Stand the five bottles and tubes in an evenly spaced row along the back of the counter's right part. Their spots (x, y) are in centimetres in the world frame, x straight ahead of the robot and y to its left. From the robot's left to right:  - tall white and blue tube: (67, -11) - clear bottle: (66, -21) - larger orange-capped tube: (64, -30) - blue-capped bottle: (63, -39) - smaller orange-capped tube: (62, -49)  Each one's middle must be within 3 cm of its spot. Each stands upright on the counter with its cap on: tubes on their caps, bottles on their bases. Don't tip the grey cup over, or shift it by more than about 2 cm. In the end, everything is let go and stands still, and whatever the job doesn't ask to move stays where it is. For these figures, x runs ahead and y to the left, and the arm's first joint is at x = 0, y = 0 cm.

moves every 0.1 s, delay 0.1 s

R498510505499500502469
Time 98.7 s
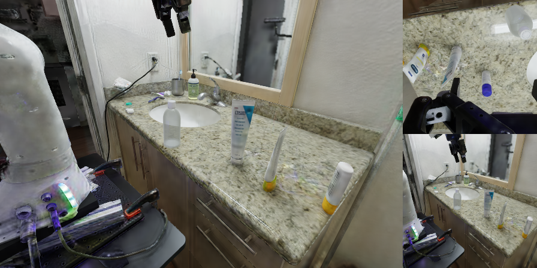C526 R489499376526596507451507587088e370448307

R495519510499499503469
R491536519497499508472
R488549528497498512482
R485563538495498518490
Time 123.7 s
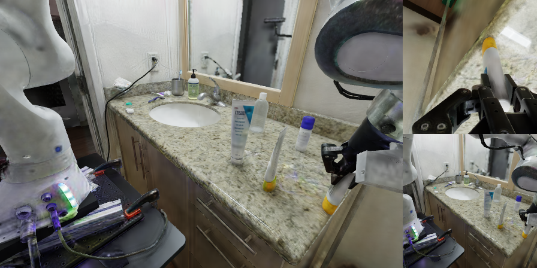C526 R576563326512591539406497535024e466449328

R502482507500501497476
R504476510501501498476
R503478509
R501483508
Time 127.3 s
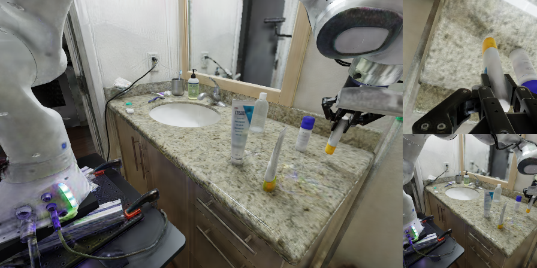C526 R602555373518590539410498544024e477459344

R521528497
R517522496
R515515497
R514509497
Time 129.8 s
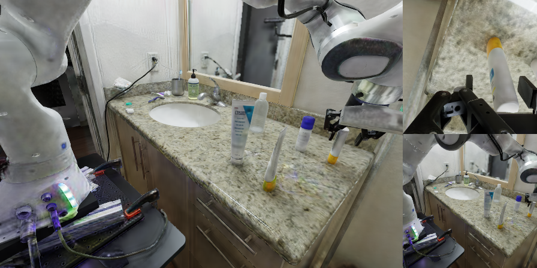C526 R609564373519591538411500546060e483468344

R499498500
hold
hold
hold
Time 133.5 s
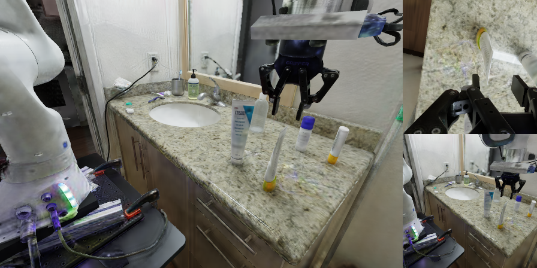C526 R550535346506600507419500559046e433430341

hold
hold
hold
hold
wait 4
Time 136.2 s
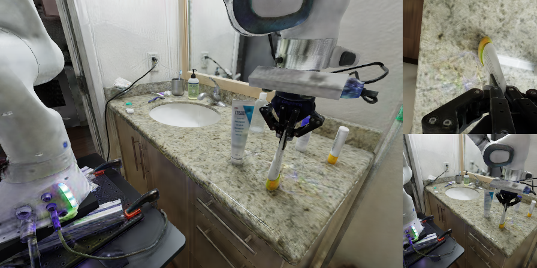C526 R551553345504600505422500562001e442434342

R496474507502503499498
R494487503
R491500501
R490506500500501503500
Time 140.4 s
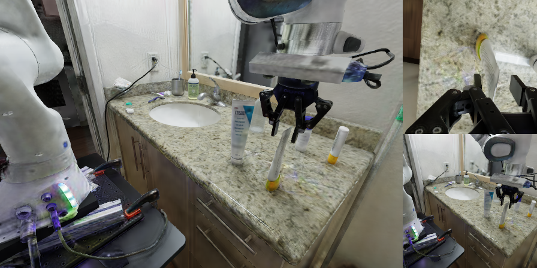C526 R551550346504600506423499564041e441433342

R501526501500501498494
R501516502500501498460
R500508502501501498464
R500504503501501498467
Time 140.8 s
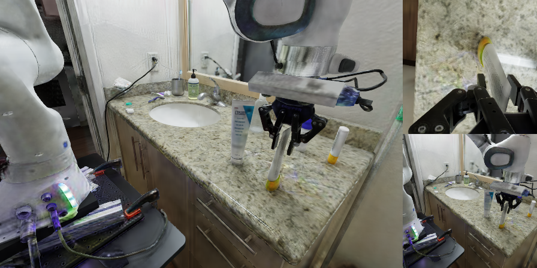C526 R552557346503600506424499564028e445435342

R500502503501501498477
R500493503501501498486
R500485503501501498494
R502473506500503498500
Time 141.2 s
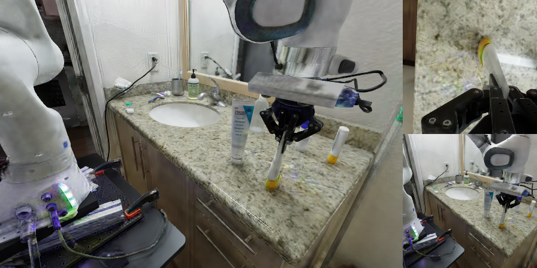C526 R552557346503600506424498565002e445435342

R503462509500505498500
R501466509500505499500
R498475508500504499497
R496486506500503500497
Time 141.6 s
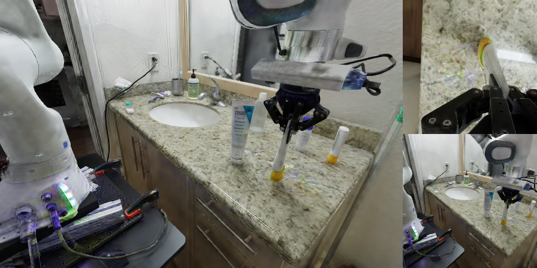C526 R554550347505600507425499566002e443434342

R495493505
R495496504499503501497
R496496504499503500497
R496496504
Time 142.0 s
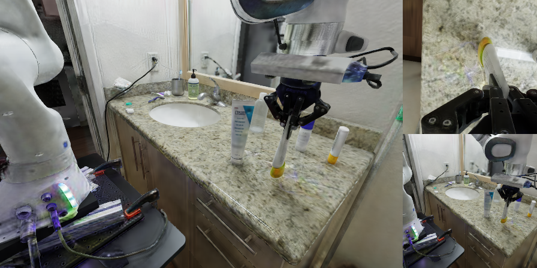C526 R553548348506600507425499567002e441433342

R497496502
R497497500
R496499498
R497501498
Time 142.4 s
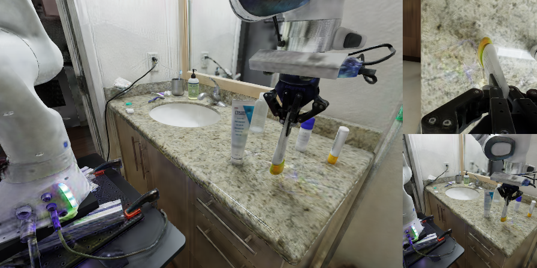C526 R553547349506600507427500568002e441433342

R497501498
R499501499
hold
hold
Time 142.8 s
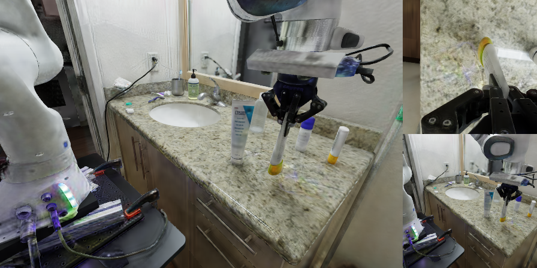C526 R552547348506600506427500568002e440433342

hold
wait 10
R504492507500504501497
R507484515500507501497
R514478533500515500497
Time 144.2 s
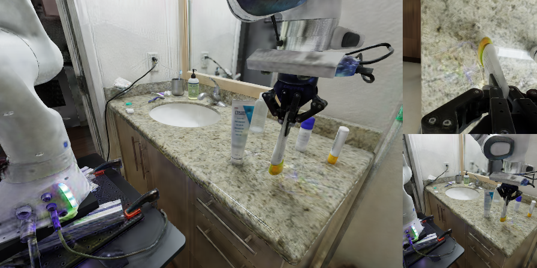C526 R553547349506600506428500569002e440433342

R520476549500521501497
R525481566500528502497
R529489575500534502497
R534498577500538503497
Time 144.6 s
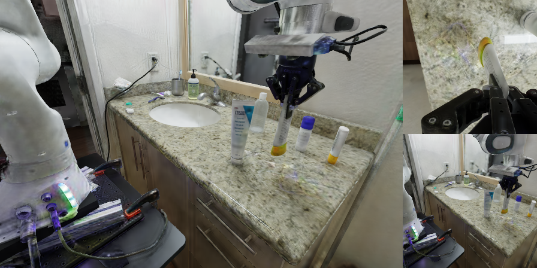C526 R557540362510599505445501584002e440433345

R537505576500540504497
R540509575500540504497
R542510575500540504497
R540517569499535503497
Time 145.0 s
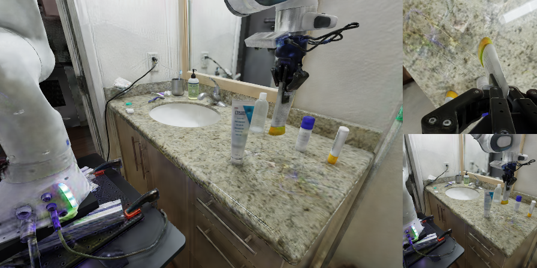C526 R565538386511599503482499598002e447437352

R537523563499531503497
R531534548499524503497
R526543535498520503497
R520545519498513503497
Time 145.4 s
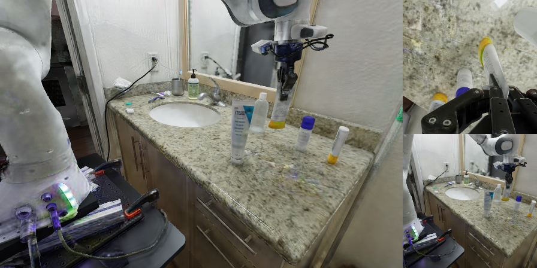C526 R572544404511599501512498599002e457444361

R515543510498508503497
R513533505499504502497
R510524503
R509514503
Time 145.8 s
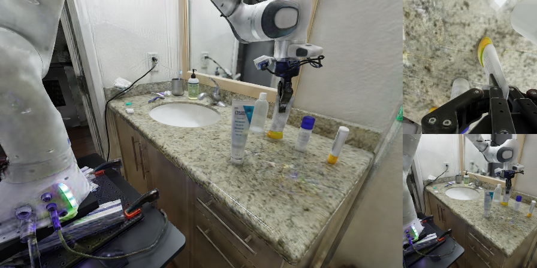C526 R574555407509600499520500598002e463450365

R507508504
R506505504
R506505504
R505505504
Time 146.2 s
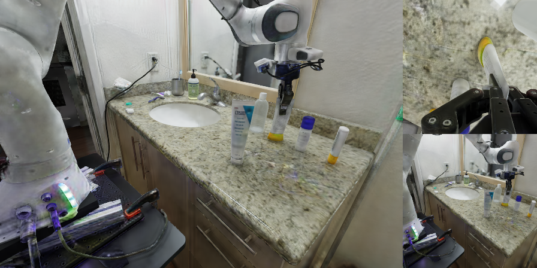C526 R575556407509600498520500598002e464451365

R504506504
R503505503500501501540
R501504502500500501540
R499501501500500501540
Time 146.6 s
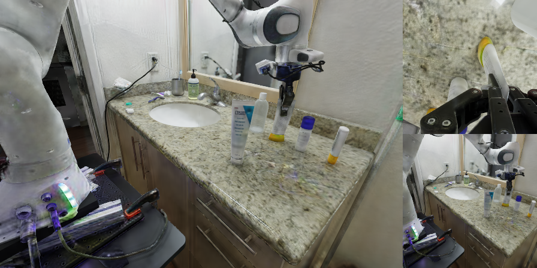C526 R577557408509600498521500598009e465452366

R497500500500500501536
R497500500500500501528
R497500500500500501519
R498500500500500501511
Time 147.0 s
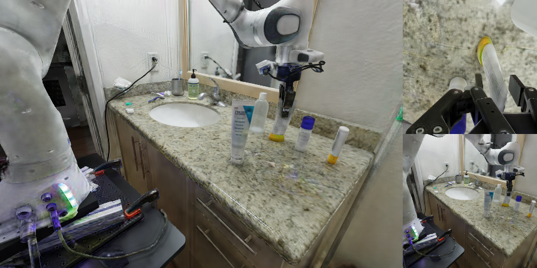C526 R577558408509600498521500598043e466453366

hold
hold
hold
hold
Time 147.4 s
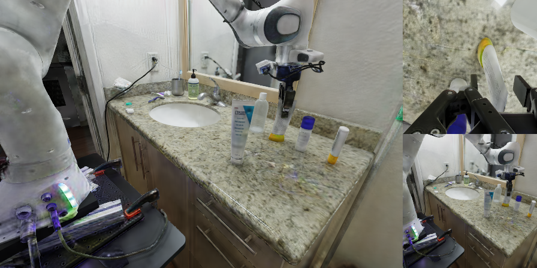C526 R577558408508600498521501598050e466453366

R499490500
R498480500
R496465500
R494452500
R487448494
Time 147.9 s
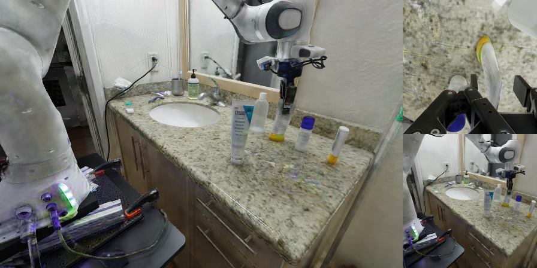C526 R577553409508600498521501598050e465452366

R480449489500500499500
R467455476500499497500
R455461465499498496500
R439468451498496495500
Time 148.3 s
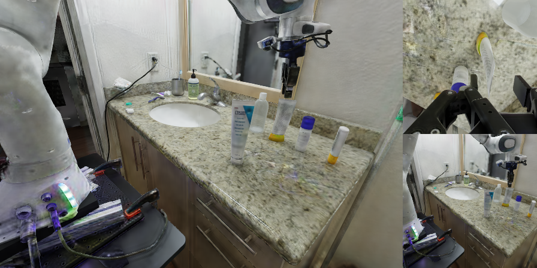C526 R574539407509600498522500598050e458446363

R429471442498494492500
R422474437498493490500
R416475436498492489500
R417479439498492490500
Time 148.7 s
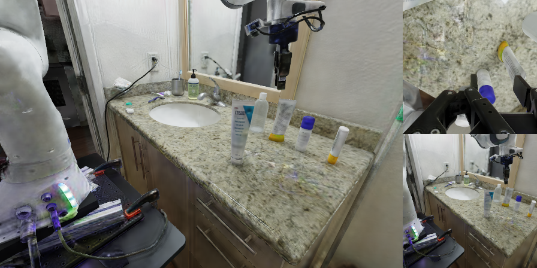C526 R561529392514599497521500598050e442435353

R420482444498492490500
R431491453498492491500
R442499460499493492500
R457509471499493493500
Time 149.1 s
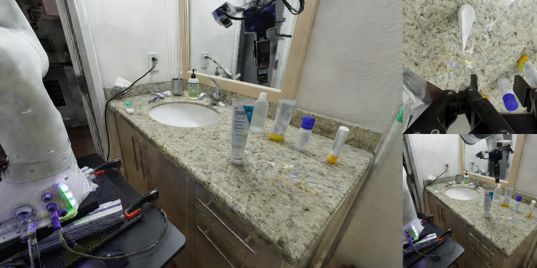C526 R542523377520598497518500598050e420428341

R470516479498494494500
R481514486498495495500
R489510491498495496500
R494505493498495496500
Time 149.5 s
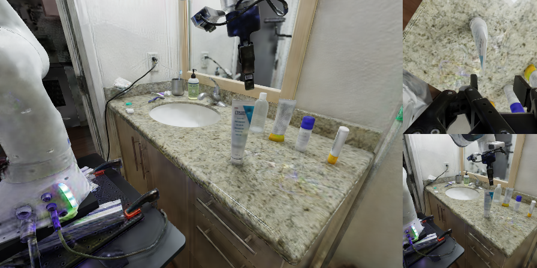C526 R534526372522598498517499599050e411428336

R496502494498495496500
R496501494498496496500
R496501494498496496500
R496501494498496497500
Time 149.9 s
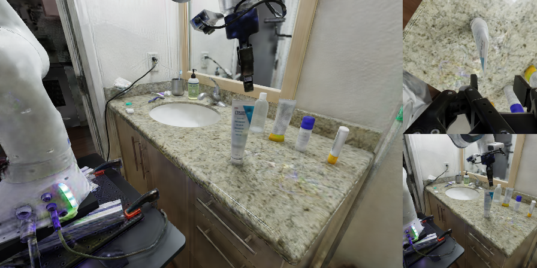C526 R534527372523597498515499599050e410428335

R496500496498497498500
R497499499
hold
hold
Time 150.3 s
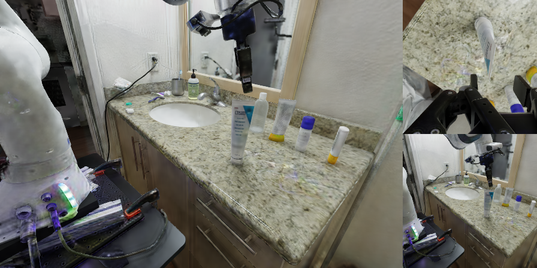C526 R532527370525597497512500599050e408428335

hold
R502501500
R502501500
R502501500
R502501500
R502501500
R502501501
R502501501
R501512501500501500500
R501522501500502500500
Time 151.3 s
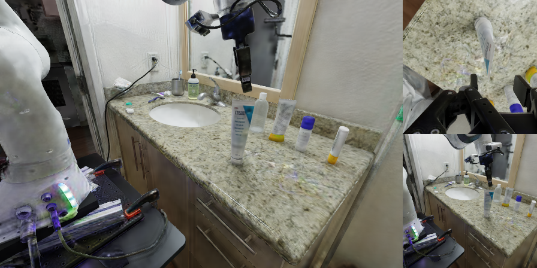C526 R532527371526597497512500599050e408428335

R500538501
R499549500500504500500
R499550500500504500500
R499546500501503500500
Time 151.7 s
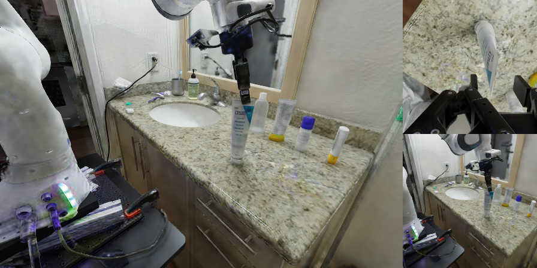C526 R532537371526597496512501599050e412428337

R500533501501502500494
R500522501501502500494
R500511501500503499460
R500505500500503499460
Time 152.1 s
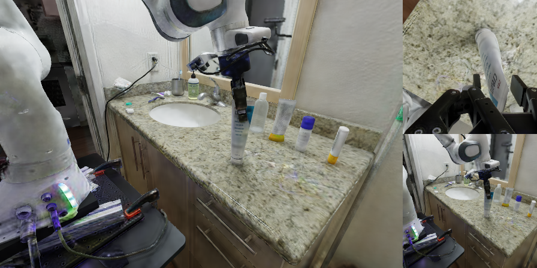C526 R532547371525597496513501599042e418428339

R499502500501503499460
R499500500501502499468
R499495500501502499477
R498489501501502500486
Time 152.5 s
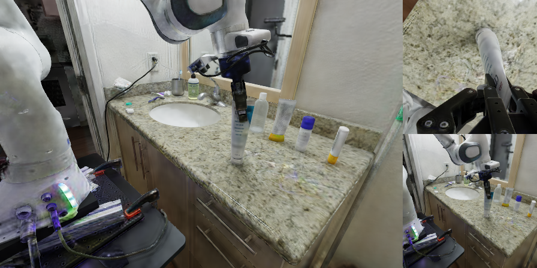C526 R533548371525597496513501599009e419428340

R499482504501502500495
R498475507501502500495
R498476507501502500495
R497480506
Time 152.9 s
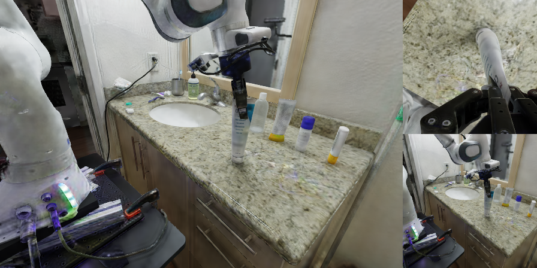C526 R533546371526597496513501599004e418428340

R496485505
R496489504
R496491504
R497492504
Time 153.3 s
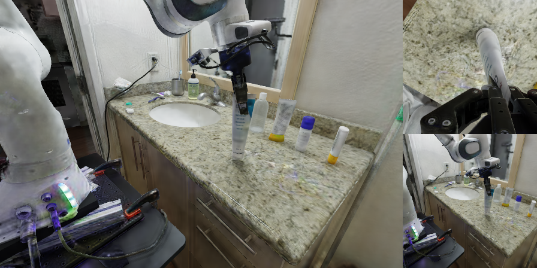C526 R533544371526596496514501599004e416428339

R498494504
R498496503
R499499502
hold
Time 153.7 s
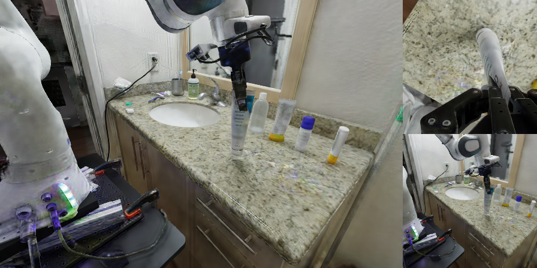C526 R532541372525597496515500599004e415428338

hold
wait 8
R500497511
R500492521
R499489542
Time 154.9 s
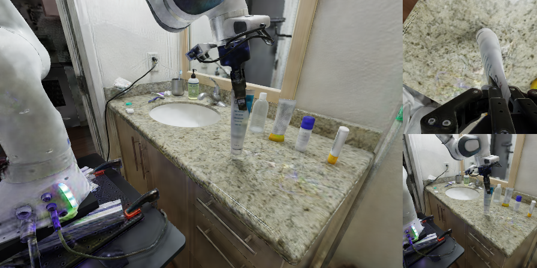C526 R532541373525597497515500599004e415428338

R499488558
R501491575499500500496
R504496585
R512500590
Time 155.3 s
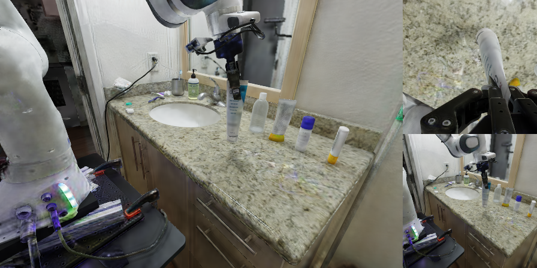C526 R530538390526597497514499599004e417428341

R520503590499500501496
R532504588
R541504586
R546506581
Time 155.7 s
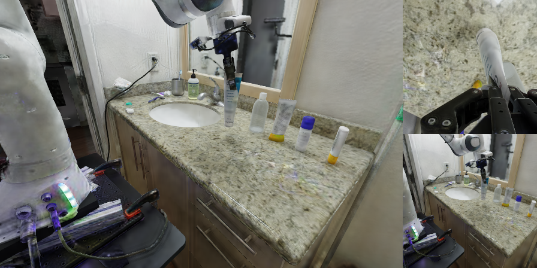C526 R532537417525597498512499599004e427430351

R549509577498500500496
R544515563
R540520551
R530524532
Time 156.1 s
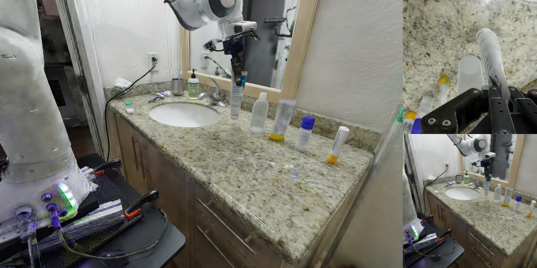C526 R541539439524597499511498599004e441436363

R523526519
R516520509
R512514504
R510505503499501497496
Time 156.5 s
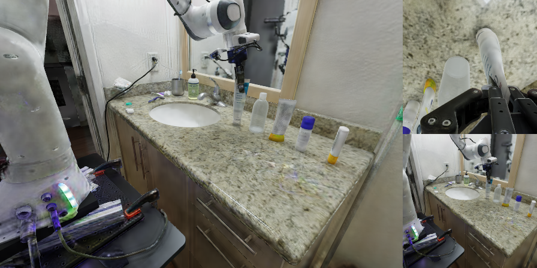C526 R545547445523597497512500599004e448442369

R510500502500501497496
R509500502500500497496
R509500501500500497496
R509500501500500497496
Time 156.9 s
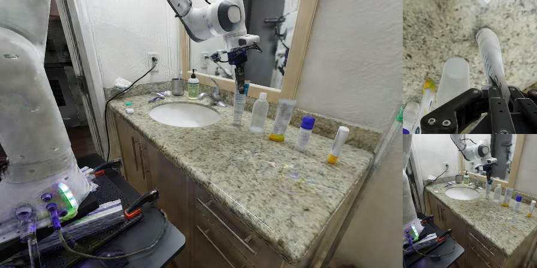C526 R546548445523597497512500599004e449443370

R509500501500500497496
R508500501500500497540
R506501501500500498540
R504501500500500499540
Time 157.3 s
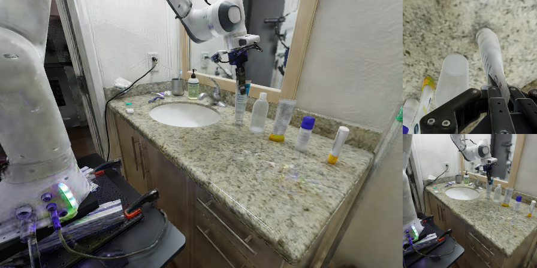C526 R547548445525597497512500599010e449443370

R501501499500500500539
R500502499500500500531
R499502499500500501522
R498502500500500501513
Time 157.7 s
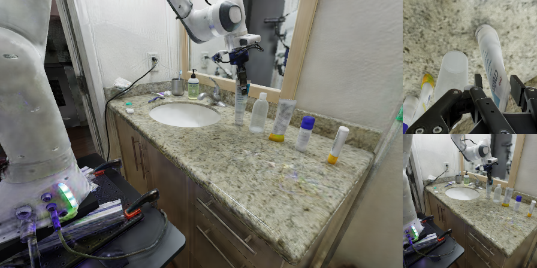C526 R548548445526597497512500599044e449443370

R498501500500500501505
hold
hold
hold
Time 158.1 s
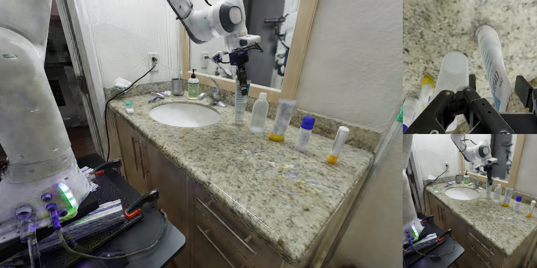C526 R548548445526597497512500599053e450443370

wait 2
R499490500
R499481500
R498464499
R497450498
R495441497
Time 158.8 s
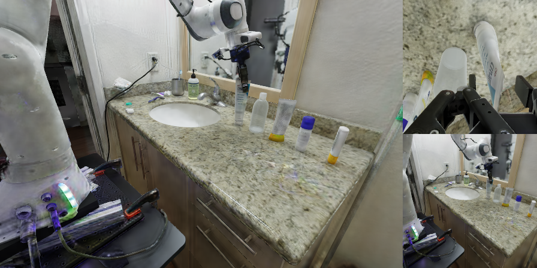C526 R549544446526596497513500599053e449443370

R493437497
R492447496
R492458497
R492476497500498502500
